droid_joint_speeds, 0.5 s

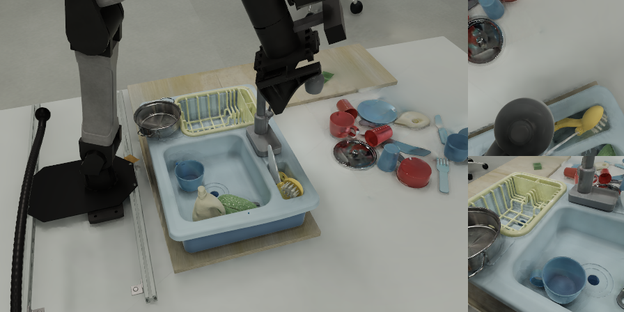R joints -22 100 113 -78 -2 2, 331 -127 251, 39 -13 -91, -39 -92 -4, 51. Camera 81 -704 701, 21 70 -68, 96 -29 0

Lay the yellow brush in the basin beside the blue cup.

[-0.09, 0.09, -0.07, 0.03, 0.09, 0.47, 0.30]
